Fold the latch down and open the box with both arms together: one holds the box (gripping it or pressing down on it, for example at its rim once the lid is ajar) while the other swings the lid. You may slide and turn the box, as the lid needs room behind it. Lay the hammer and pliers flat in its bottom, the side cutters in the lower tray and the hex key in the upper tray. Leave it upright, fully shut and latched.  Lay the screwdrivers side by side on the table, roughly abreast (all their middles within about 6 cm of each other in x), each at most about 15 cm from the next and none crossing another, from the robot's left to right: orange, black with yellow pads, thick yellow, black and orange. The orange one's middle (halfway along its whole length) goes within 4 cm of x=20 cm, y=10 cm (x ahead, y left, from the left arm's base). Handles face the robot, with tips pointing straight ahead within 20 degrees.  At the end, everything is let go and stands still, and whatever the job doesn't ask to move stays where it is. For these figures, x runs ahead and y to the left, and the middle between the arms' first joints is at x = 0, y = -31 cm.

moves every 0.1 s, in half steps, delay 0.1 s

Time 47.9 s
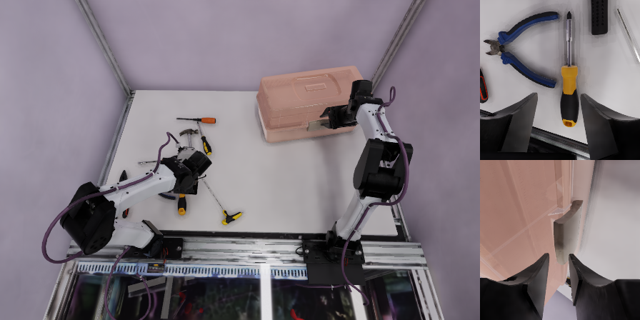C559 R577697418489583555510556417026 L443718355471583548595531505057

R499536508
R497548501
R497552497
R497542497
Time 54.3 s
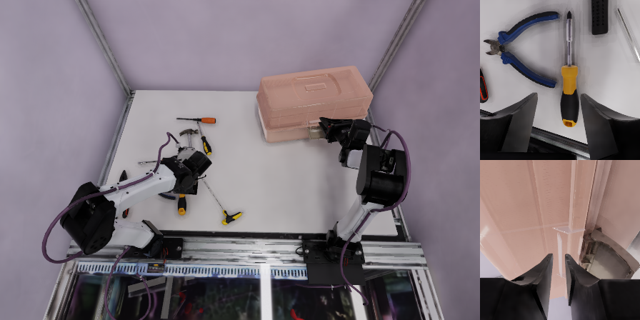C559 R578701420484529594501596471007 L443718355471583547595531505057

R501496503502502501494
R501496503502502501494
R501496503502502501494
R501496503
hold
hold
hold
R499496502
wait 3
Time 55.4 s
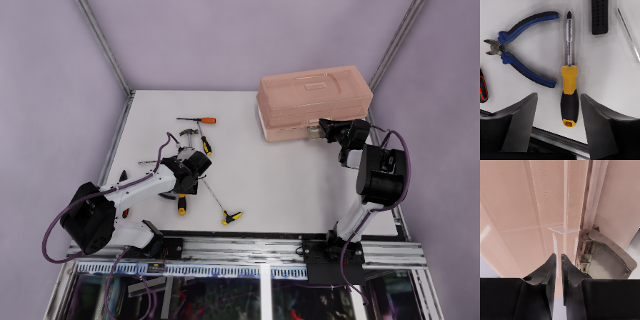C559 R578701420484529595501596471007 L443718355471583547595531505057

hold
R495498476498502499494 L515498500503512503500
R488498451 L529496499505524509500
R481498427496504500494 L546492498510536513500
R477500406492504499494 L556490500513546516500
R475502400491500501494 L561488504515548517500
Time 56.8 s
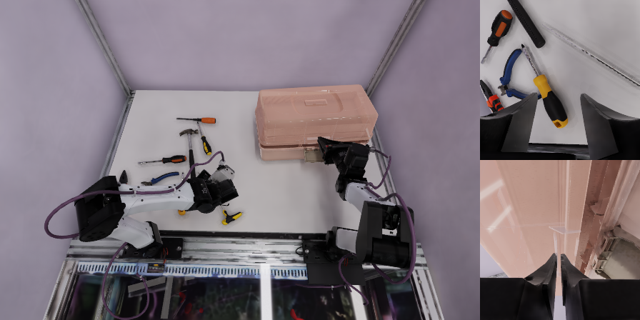C559 R571695392493528596499596471006 L462718350488571569571555456057

R467550395475496498495 L590466512525548513500
R468556395475496498496 L595464512527548514500
R468560395473496497496 L599460512528548512500
R470566396471496496496 L603458509529548512500
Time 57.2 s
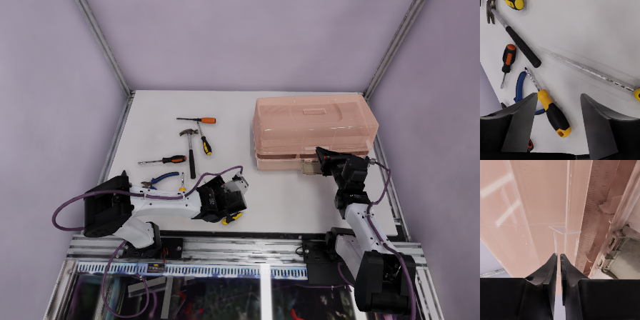C559 R567692379495529596498596471005 L471718350498565576551566445057

R471568399468496497496 L605458508530546511500
R480572424469496496496 L606456506532546511500
R489576450469496496496 L609456505532546511500
R495576472471496496496 L611454504532544511500
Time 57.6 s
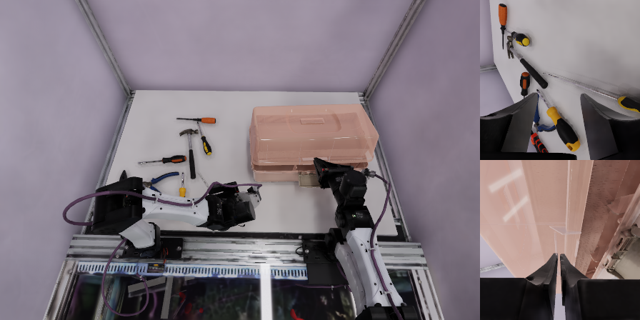C559 R563690368495528596498596472005 L482717349510556582525578443057

R497576477471496496496 L614452503533544510500
R497576477471496496496 L615450501535544510500
R497576477471496496496 L614450498534542508500
R497574477471496496496 L593452500527530503500
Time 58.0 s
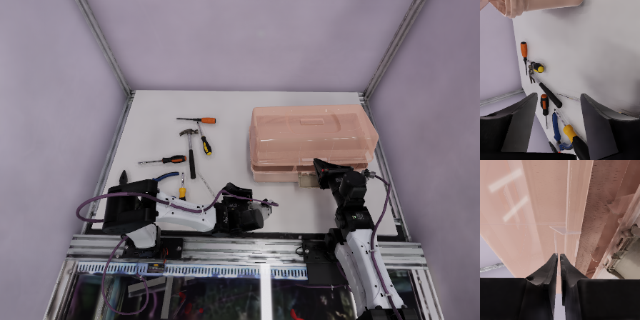C559 R563690368495528596498596472005 L492716349521549585505586449057

R499574478472496495496 L585454499524526499500
R498568480474496495496 L581454499523524497500
R499552482480496496495 L580454495521524496500
R499532487486498496495 L575458493519522495500
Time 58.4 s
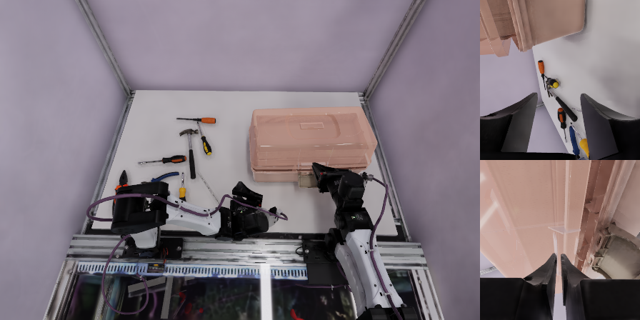C559 R563696366494535593498593464007 L500714350529543586492590458057

R499516491493498497494 L566460493516518494500
R500508496 L561460495515514491500
L557462494513512490500
L555464493511512489500
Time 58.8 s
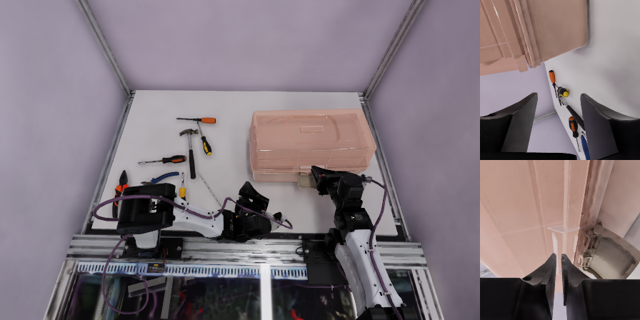C559 R562699365494539592499592460008 L504713349534539586484592465057

L555464493511512489500
R500496500 L553464492509512489500
R500496500 L546464494507510488500
R500496500 L542466494504506484500
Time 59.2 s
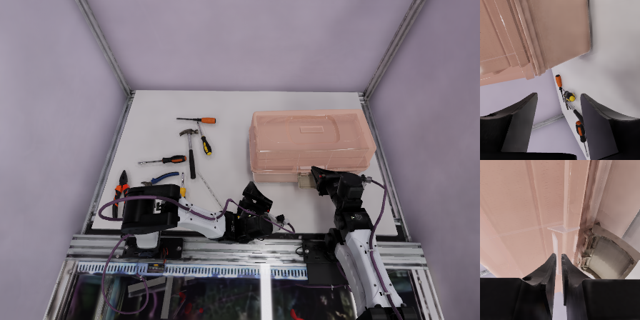C559 R562700365494540591499592460008 L507713349537537585479593469057

R501496503 L538468492503506484500
R501496503 L535470493503504484500
R501496503 L534472493501504483500
R501496503 L534472493501504483500
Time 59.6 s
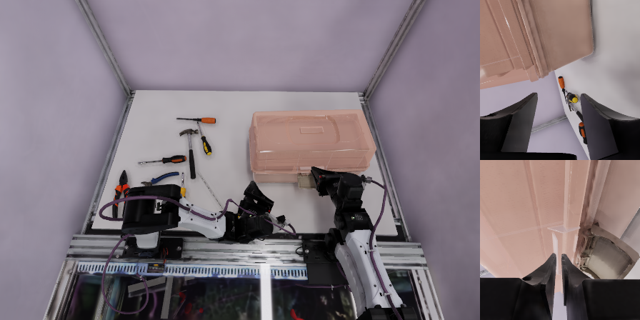C559 R562700365494540591499591459008 L508712349538536585478593471057

R501496503 L529474493500502485500
R501496503 L519482495500502489500
R501496503 L507492499
R501496503
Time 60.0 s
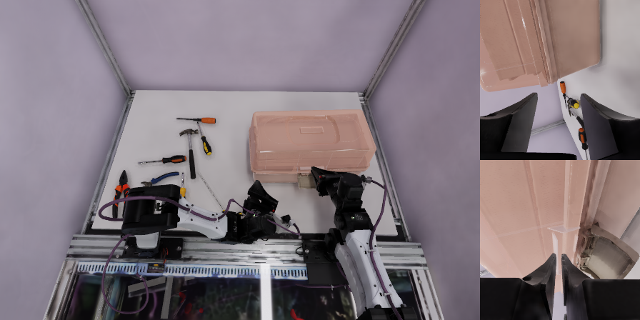C559 R562700365494540591499591459008 L513708348542533585485595471057

R501496503 L497502501
R501496503 L497504501
R501496503 L496504500
R501496503 L496504500
R499496502 L496504500
R501496503 L497504501
R499496502 L497504501
R499496502 L497504501
R499496502 L497504501
R499474506498506499493 L497504501
R500452511496512500493 L497502501
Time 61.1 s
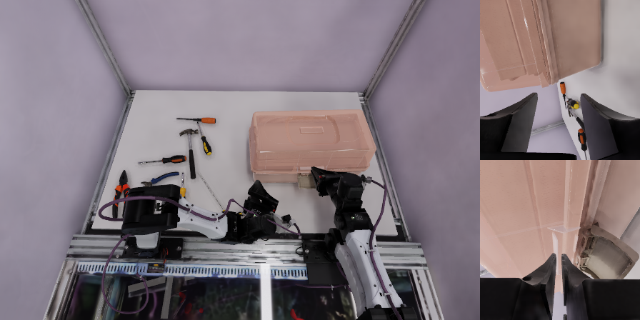C559 R562700365494541591500591459008 L513708348542532585485595471057

R499430517496512500493 L497504501
R502414520497514503493 L497502501
R507426518502512505493 L497504501
R509438515508512506493 L497502501
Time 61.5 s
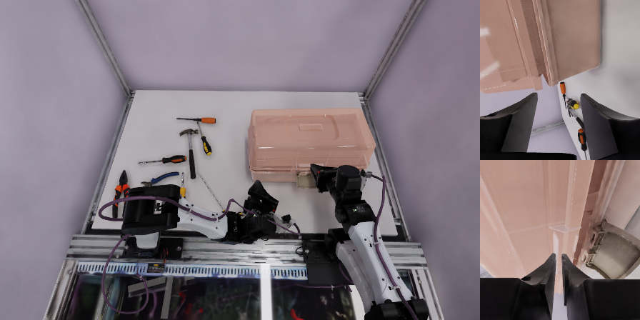C559 R561696366496548588502588452008 L513708348542532585485595471057

R510448513514510508493 L505502528499504502500
R508450512514510508493 L513502556499508502500
R508450512514510508493 L526504572500512500500
R508450512514510508493 L533508581500514500500
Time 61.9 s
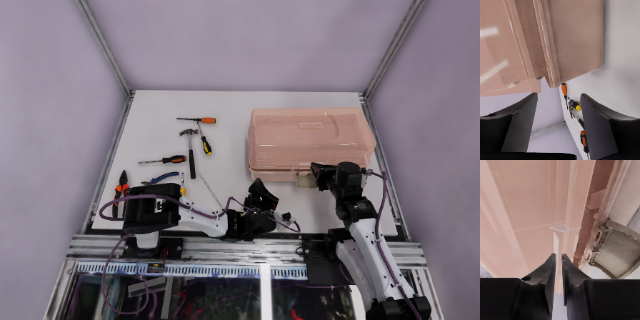C559 R561695366496549587503587451008 L513708352541533585484595472057

R508452512514510508493 L543512564499516497500
R508456512514510508493 L552510550500516496500
R508464512513508505493 L551510533499514491500
R507474509511508505494 L550506521500512489500
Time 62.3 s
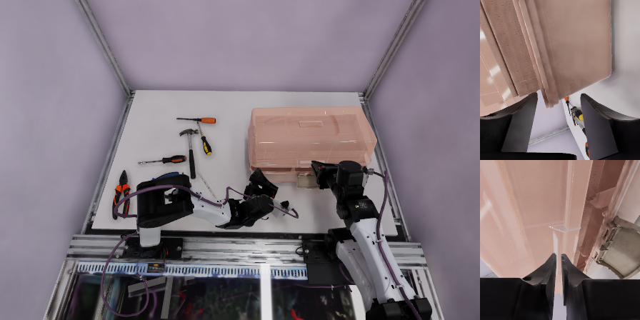C559 R561692366497548588500588452007 L514713363541535584479593471057

R505482509508506501494 L541506511499510487500
R506486507506504501494 L534508506500508485500
R506490507506504501495 L531514504499508487500
R504490506 L527524503499508491500
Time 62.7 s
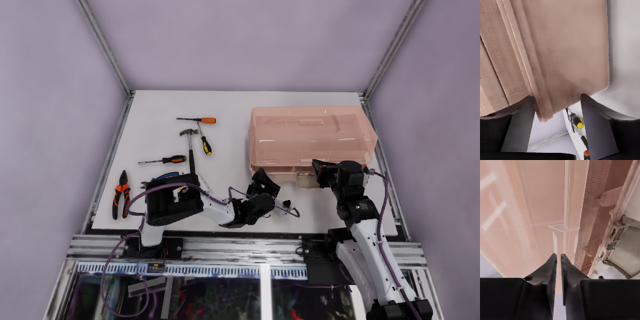C559 R561690367498546589498589454006 L517716365543533584481594473058

R502492505 L522522500498508495500
R500496504 L518520499496508498500
L516520498493508501500
L514520497493508501500
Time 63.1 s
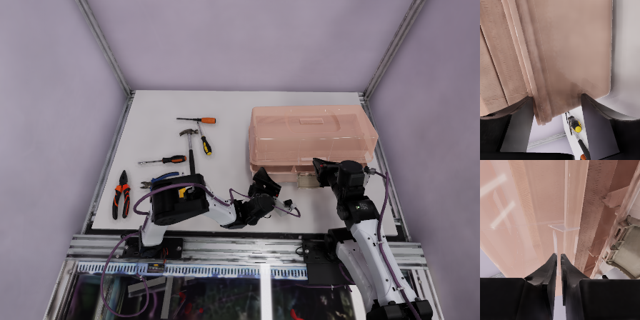C559 R562689367499544590498590456006 L518716366544529585485596475058

R501476513496500500495 L514520497492508503500
R501452524491500501495 L514520497492508503500
R499428539480500500495 L514520497492508503500
R496426544471498501496 L512520497494508504500
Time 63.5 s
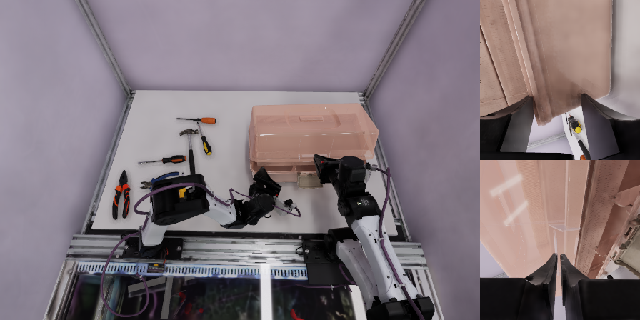C559 R562684370500544590498590456005 L518716366544529585485596475058

R495462526473496502496 L509520495494508504500
R495478522466496503497 L509520495494508504500
R492480523464494504497 L506518492494508504500
R493484517468494504497 L501518494496506505500
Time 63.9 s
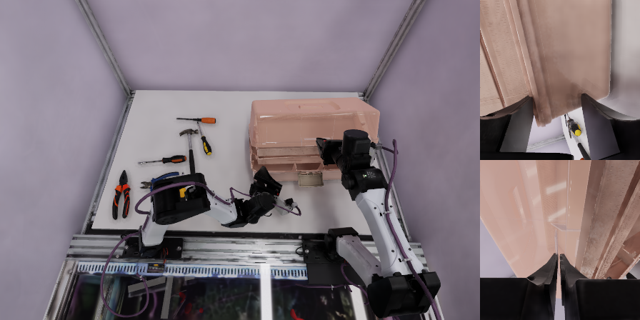C559 R562672378501552585499585448004 L519716367545529584486596474059

R492474525468494504497 L501518494496504505500
R491478531465496505497 L499518493495504507500
R492482525470496505497 L497518492497502507500
R492478529475496507497 L497518492497502507500
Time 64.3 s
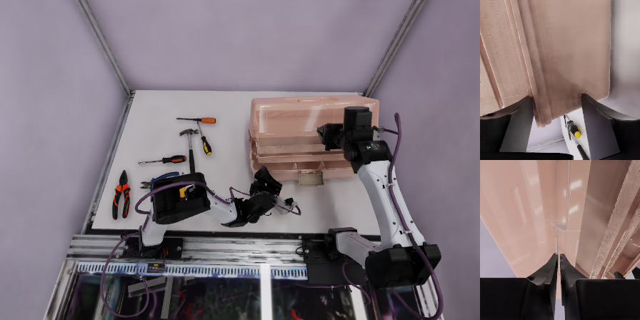C559 R562666384502564577500577436004 L519716367546530584486596474059

R492490525482496507497 L497518492497502507500
R492486529482496507497 L497518492497502507500
R492490525486496507497 L497518492497502507500
R491492527490496509497 L495518491497502507500
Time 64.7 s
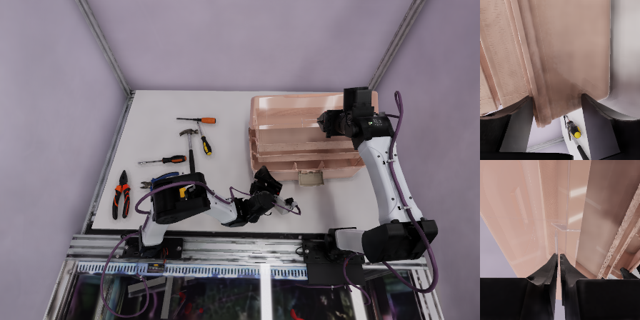C559 R562662390502571570500570429004 L519716367546530584487595474059

R492494525494498508497 L495518491497502507500
R493492527494498508497 L495518491497502507500
R493494527496498509497 L495518491497502507500
R492494529496498509497 L495516491497502507500
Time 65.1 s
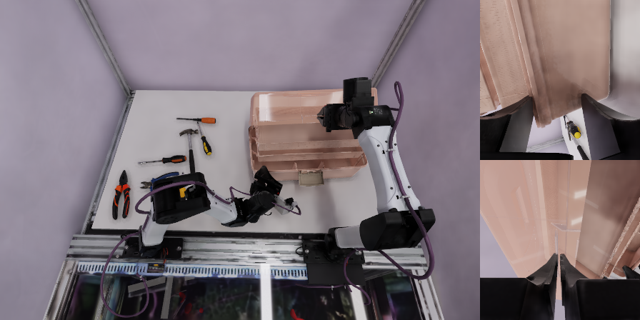C559 R562660392502573568501568427004 L520716367546530584487595474059

R492494529499498508497 L495516491497502507500
R492494529499498508497 L497516492498502506500
R493496527499498508497 L497516492498502506500
R492500523499498508496 L497516492498502506500
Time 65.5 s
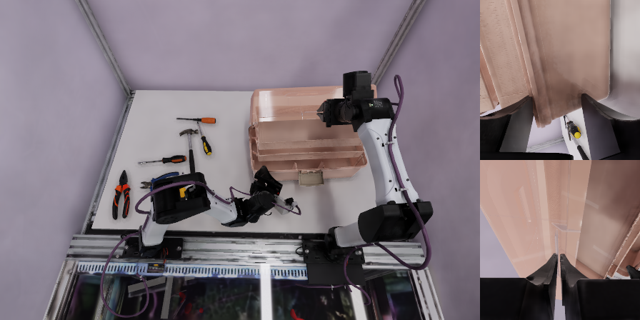C559 R562659394502574567501567426005 L520716367546530584487595474059

R492502518499498508496 L495518491497502507500
R494504515501498509496 L495518491497502507500
R493506512501498509496 L495518491497502507500
R493506512501498509496 L495518491497502507500
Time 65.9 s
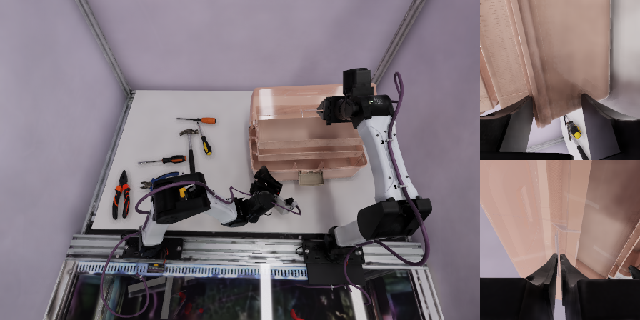C559 R562658395502574567501567426005 L520716367546530584487595474059

R493506512501498509496 L495516491497502507500
R493506512499498508496 L495516491497502507500
R493506510499498508496 L497516492498502506500
R494508508499498506496 L497516492498502506500
R493508506 L497516492498502506500
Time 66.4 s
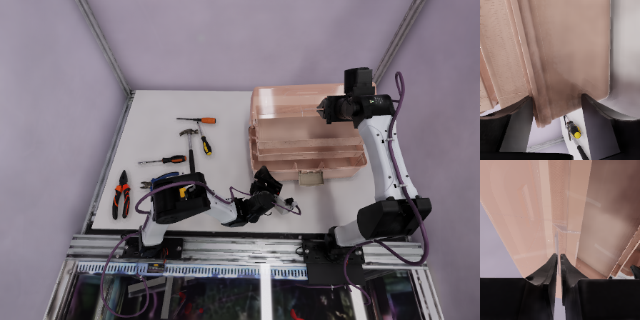C559 R562657396500573568500568427005 L520716367546530584487595474059

R495510502 L495518491497502507500
R494512499 L495518491497502507500
R494512498 L495518491497502507500
R494512498 L495518491497502507500
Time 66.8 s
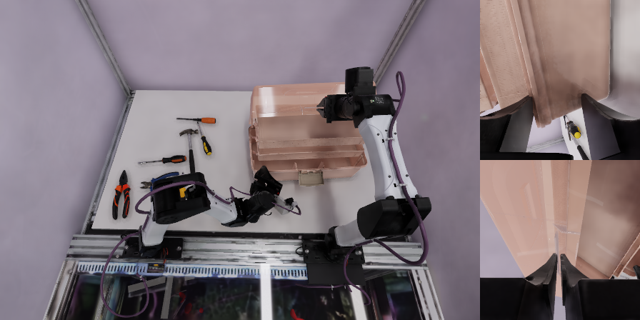C559 R562657397499573569500569427005 L520716367546530584487595474059

R494512498495500502496 L495518491497502507500
R494512498495502502496 L494494489497502507500
R494512498495500502496 L493472486498502506500
R494512498495500502496 L481464464498502506500
R494512498495500502496 L467456440
R495514496495502502496 L457420443502498501482
R496514494493502501496 L451386457503496497482
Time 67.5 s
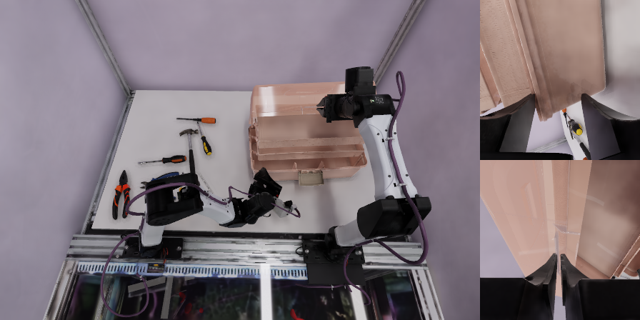C559 R562657398499572569500569428006 L518715362548536580480593471057

R497514492493502501496 L453344498508492492464
R497514486491502501496 L461352520511486483476
R497514481492500499496 L465336535513484479483
R500514480492500499496 L478330556518490477486
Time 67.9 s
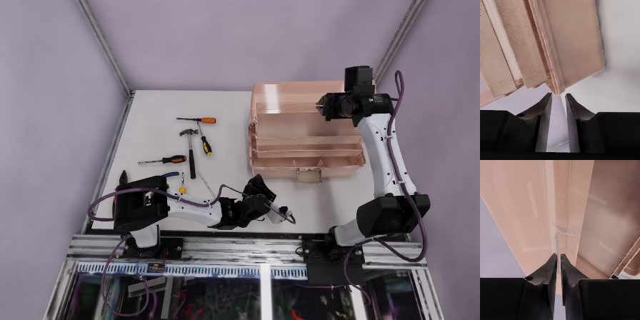C559 R562657399499571570498570429006 L514705357550541576474591468019

R502514481492500499496 L486348553520492478488
R502514481492500499496 L490364544521492476492
R502514481492500499496 L492352549524498473500
R501514483492500499496 L503344575530508469496
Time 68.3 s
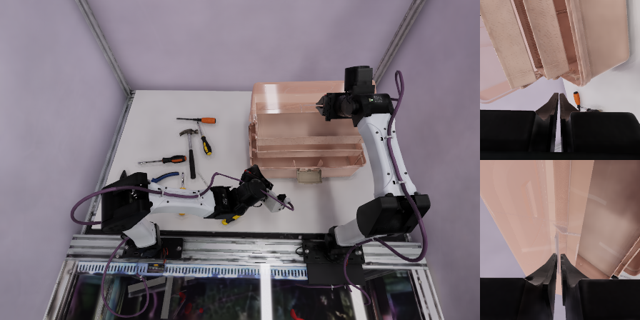C559 R562657399499571570498570428006 L512696362550542576474591468003

R501512483492500499496 L503344571531506468500
R501510487494500499496 L501350559533500464500
R501508492 L515342563537510459500
R502504496 L517350546534508460500
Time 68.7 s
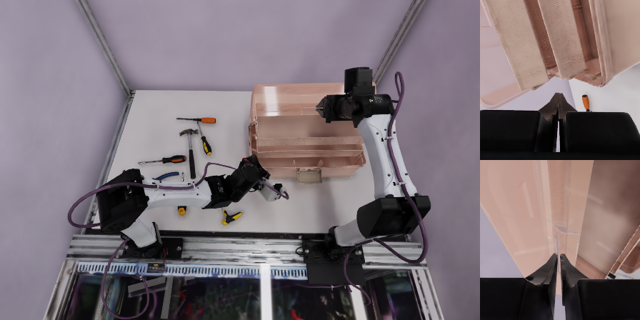C559 R562658397499573568498568427005 L511692370555540573472591471000

L510354543534504460500
L504358543533498462500
R500500504 L506360537533498462500
R500500504 L504360541533498462500
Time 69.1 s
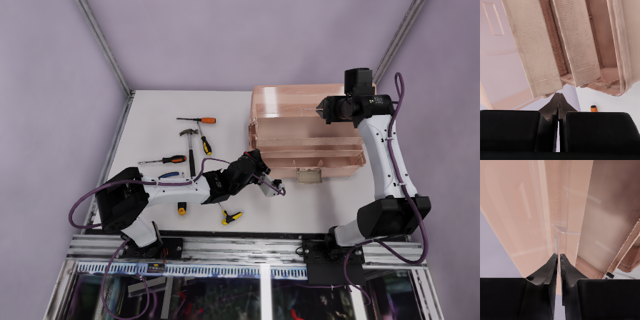C559 R562658397499574567498567426005 L514689374562536569473593475000

R500500504 L501362544533496464500
L499366543533494464500
L498370540532494466500
L499374539532494466500
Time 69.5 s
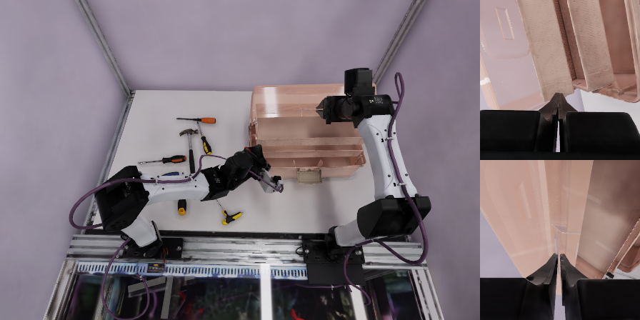C559 R562658397499574567498567426005 L515686377567532567476595478000

L496376540531492468500
L495376537531490468500
L493376532529488469500
L489376530529486469500
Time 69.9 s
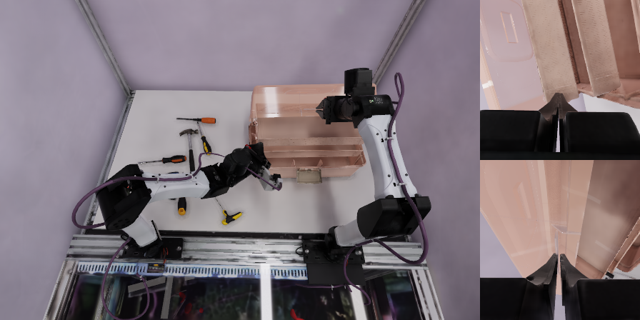C559 R562659397499574567498567426005 L516686378569531565477595480000

L488378529529486469500
L486380529528484470500
L485382531528484470500
L485386526528484470500
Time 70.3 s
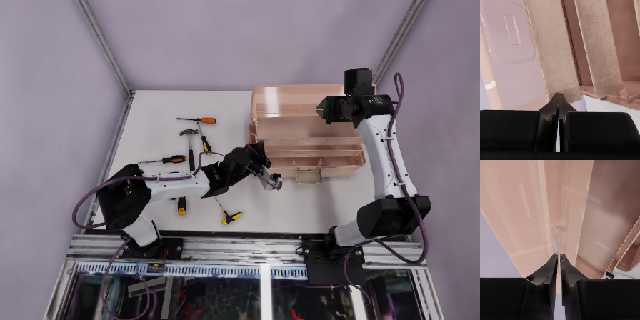C559 R562659397499574567498567426005 L517684379571529564478596481000

L482398523524484473500
R499496502 L482420516520486478500
R499496502 L489444506513490484500
R499496502 L496470500507496490500
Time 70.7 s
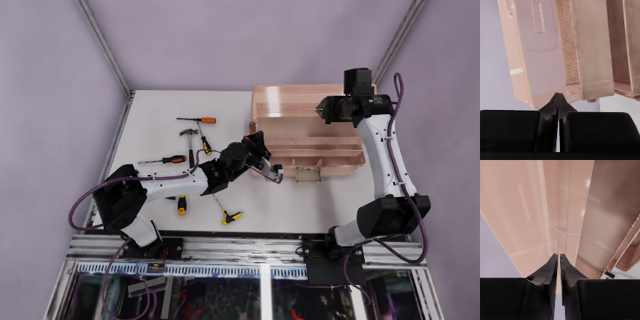C559 R562659397499574567497567426005 L516673382569517570487599489000

R500496500 L501494498
R499496502 L503506497
R499496502 L504510495
R499496502 L503512497
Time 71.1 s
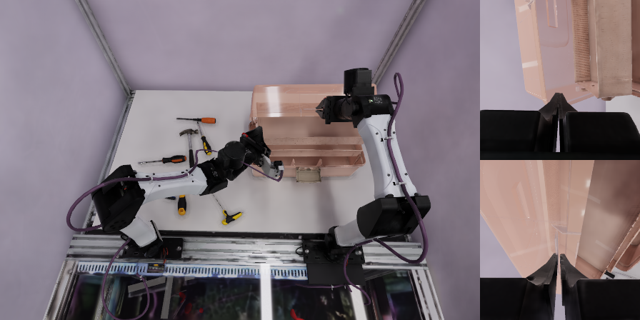C559 R562659397499574567497567426005 L515670383568512572491599492000

L503512497
L503512499
L503510497
L501510498
L501510498
L501510498
L501510498
L516514518497506501500
L529518538497510501500
L545516552499510502500
L555510560500506500500
L549488543501506498500
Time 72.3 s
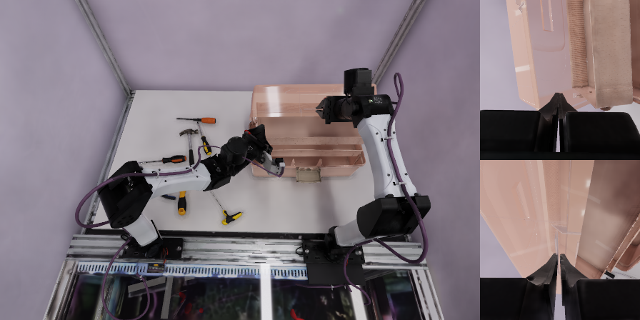C559 R562659397499574567498567426005 L518672388569514571490599490000

L541468526503506497500
L522470514
L513486510
R500496500501500498517 L507506509
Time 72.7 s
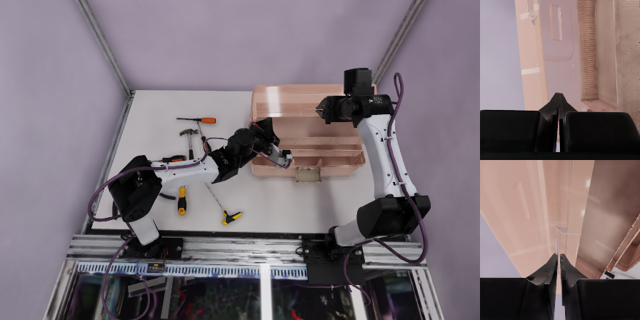C559 R562659397499574567498567426005 L524668391571511569493599492000

R500496500501500498517 L505512509498500506500
R500498500500500500515 L503510508
R501500492 L503508508
R502498490 L503506508
